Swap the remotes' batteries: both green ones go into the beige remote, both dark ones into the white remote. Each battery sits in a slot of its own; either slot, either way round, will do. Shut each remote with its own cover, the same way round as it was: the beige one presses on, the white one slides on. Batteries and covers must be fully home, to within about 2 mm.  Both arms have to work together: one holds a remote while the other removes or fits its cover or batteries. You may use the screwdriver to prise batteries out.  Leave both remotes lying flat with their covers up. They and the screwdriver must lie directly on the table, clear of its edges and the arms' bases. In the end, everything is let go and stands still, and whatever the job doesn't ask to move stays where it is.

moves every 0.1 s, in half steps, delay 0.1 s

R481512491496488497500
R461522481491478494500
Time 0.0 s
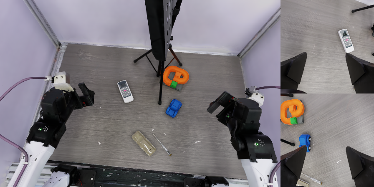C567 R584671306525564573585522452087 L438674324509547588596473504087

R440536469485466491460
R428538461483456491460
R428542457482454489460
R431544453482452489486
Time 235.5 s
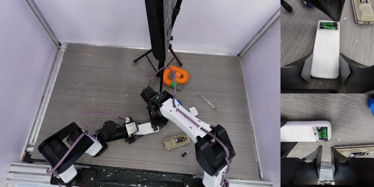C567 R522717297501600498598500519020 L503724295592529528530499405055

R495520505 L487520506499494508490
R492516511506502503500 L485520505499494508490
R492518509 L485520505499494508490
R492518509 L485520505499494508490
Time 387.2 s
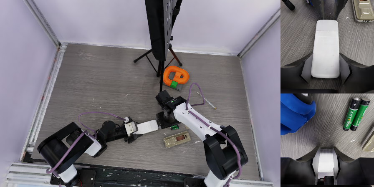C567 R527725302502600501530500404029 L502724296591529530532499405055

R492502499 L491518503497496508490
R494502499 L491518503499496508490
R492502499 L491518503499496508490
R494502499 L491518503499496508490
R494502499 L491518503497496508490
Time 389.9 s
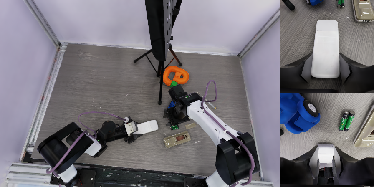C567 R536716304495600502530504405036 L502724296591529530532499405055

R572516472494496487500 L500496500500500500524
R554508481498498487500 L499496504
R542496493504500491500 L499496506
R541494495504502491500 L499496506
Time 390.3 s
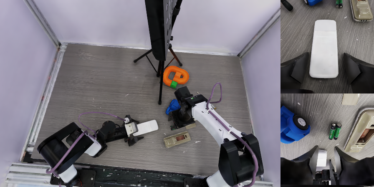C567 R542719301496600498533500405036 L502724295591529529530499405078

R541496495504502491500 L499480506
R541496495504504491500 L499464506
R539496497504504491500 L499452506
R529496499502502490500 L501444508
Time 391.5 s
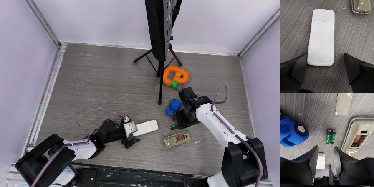C567 R547718301500600501532501405036 L497723292587542527533493406078

L531414530523502476500
L535414533525502474500
L535414533525502474500
L535414533525502474500
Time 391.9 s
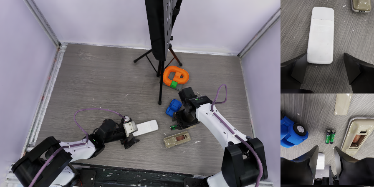C567 R547718301500600500532500405036 L497723291586544527533491406078

L534414535525502474500
L534414535527502474500
L536416535527502472500
L534426528525502476500
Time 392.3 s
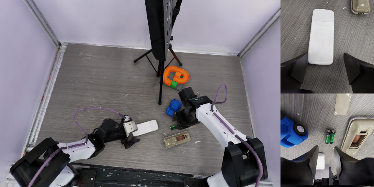C567 R547718301500600500532500405036 L498721292586543527534492406078

L526440523522502480500
L519454518517502483500
L516462513515502486500
L512470510512502488500
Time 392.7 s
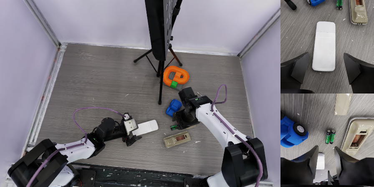C567 R547718301500600500532500405036 L500716294588536529533495406078

L509478508510502492500
L505486505507502495500
L502496502
hold
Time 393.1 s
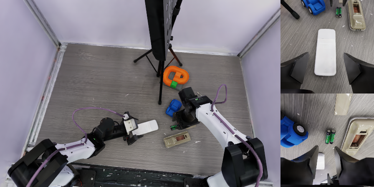C567 R547718301500600500532500405036 L501712295590531530532498405078

hold
L498504500
L498506500
L498506500
L498504500
L498504500
L498504498
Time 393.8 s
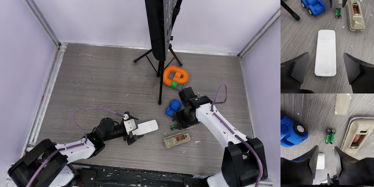C567 R547718301500600500532500405036 L502712295591530530532498405078

L498506498
R503510496500506500500 L518500491
R504518491500510500500 L535494486498500500500
R506526487500514500500 L561492476
R507534481500518500500 L576496473498496498500
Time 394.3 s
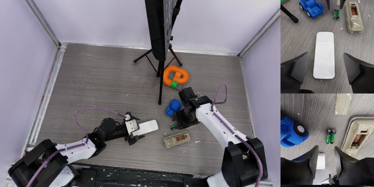C567 R547718301500600500530500405036 L505711294591529528529500404078

R505528483500516500500 L562506481496492499500
R503518492502512500500 L562514485496490499500
R502506498504508501500 L565508489496488497500
R502504498504506501500 L569502490499488494500
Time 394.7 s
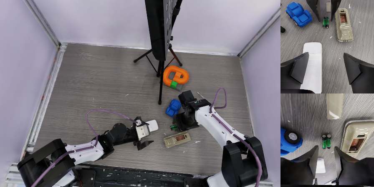C567 R547722299501600499525498403036 L515711288592530525527499404078

R503506496 L576500485499490494500
R503510494 L573504487499488494500
R503508494 L567504490499488494500
R502506498 L561506490499490494500
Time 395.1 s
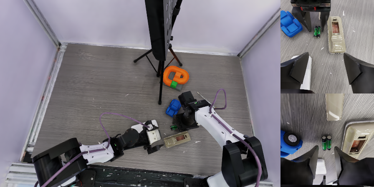C567 R547723298501600499524499403036 L527712284592529525526500403078

R500504502 L550508495499490494500
L543508498499490494500
R502504498 L537506498499490494500
R502504498 L529508497499490494500
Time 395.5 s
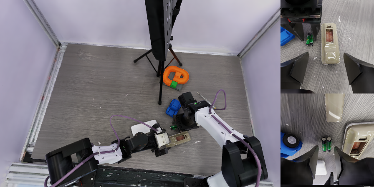C567 R547724299500600499523499403036 L535713282593528525526500403078

R503504496 L525508498499492494500
R502504498 L520510500499492496500
R502506498 L518512499499492496500
R502506498 L518510499499492496500
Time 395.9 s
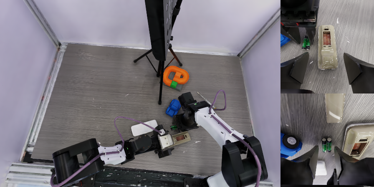C567 R547724299500600500523500403036 L539714281593528525527500404078

R503506496 L514508499499494496500
R503508496 L510506502499494496500
R503512496 L506502503499494496500
R503510496 L506500503499494494500
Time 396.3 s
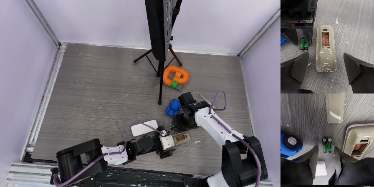C567 R547725299500600500523500403036 L540715280593528526527500404078

R503510494 L506502503499494496500
R503508494 L504502503499494496500
R503508494 L504502503498494498500
R503506494498500500479
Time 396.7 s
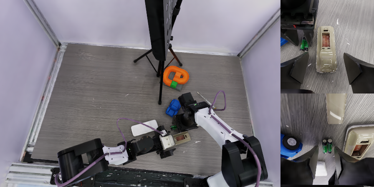C567 R547725299500600501523501403036 L540716281592527527528499404078

R503506496498500500479
R503506496498500500484
R503506496
R503506496
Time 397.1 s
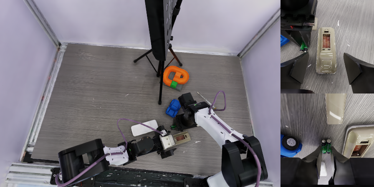C567 R547725299500600501523501403019 L541715281592526529530499405078

R503504496
R503504496498500500506
R503504496
R503504496
R503504496
R503504496
R503504496
R503504496
R502504498
R502504498
R502504498
R503504496
R502504498
R502504498
R500496498500500500504 L494516499
R500490500 L492530497
R500482500 L492540497
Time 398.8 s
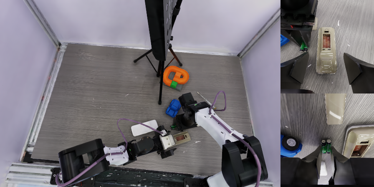C567 R547725299499600500523501403020 L541716281592526529530499405078

R500472500 L492540497
R500458500 L492532497
R500444500 L494528497
R499446504 L494516497
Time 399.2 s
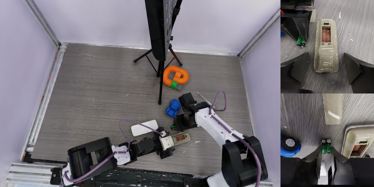C567 R548725298500600499523499403020 L541723281592528528530499405078

R495446515508500501500 L494506497
R498440514509500504500 L492504497
R499430506511498504500 L491504496
R507426485512494502500 L491504496500500498460
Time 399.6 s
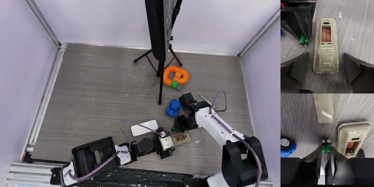C567 R548724296501600495522495403020 L541724281592527529530499405078

R511426472512492502500 L491504496500500498460
R512440468510492502500 L492504497500500500460
R516462458504490501500 L494506497500500500460
R517476460502492498500 L496506499500500502460
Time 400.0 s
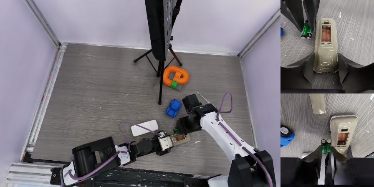C567 R550717292500600499524499403020 L540724281592525529530499405049

R517480464502492498500 L496506499500500502460
R510476475506492501500 L496506499
R509478485508492501500 L496506499
R508482489508494501500 L498506500
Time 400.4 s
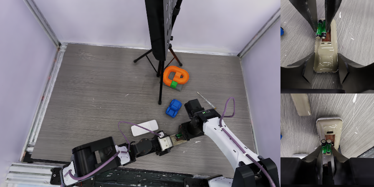C567 R552717286500600497526497404020 L540724281592525529530499405049

R506486491506494501500 L498506500
R502486498508494501500 L498506500
R499482508510496502500 L498506500
R498478512512496502500 L498506500
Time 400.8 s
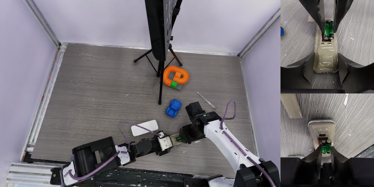C567 R553719283501600495528495404020 L540724281592525529530499405049

R497476516512496502500 L496510499497500508490
R497476516512496502500 L492516497496500513490
R498476514512496502500 L492518497496500513490
R498478514512498502500 L492518497496500513490
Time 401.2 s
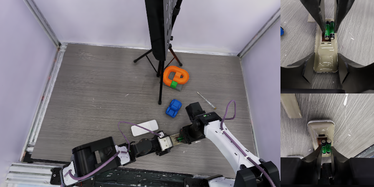C567 R553718283500600496528496404020 L540724281592525529530499405049

R498482512508498501500 L492518497496500513490
R498490510 L492516497496500511490
R499496508 L492518497496500511490
R499496508 L492516497496500511490
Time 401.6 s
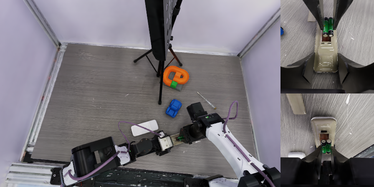C567 R553716283500600499529500404020 L540724281592526529530499405049

R499498506 L492516497496500511490
L492516497496500509490
L492518497496500509490
L492518497497500508490
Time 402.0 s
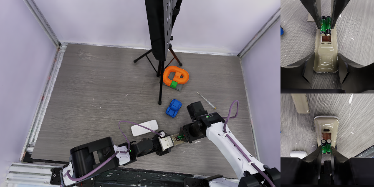C567 R553716285499600501530501404020 L540723281592527529530499405049

L494516497499500506490
L494514497
L494512497
L494512497
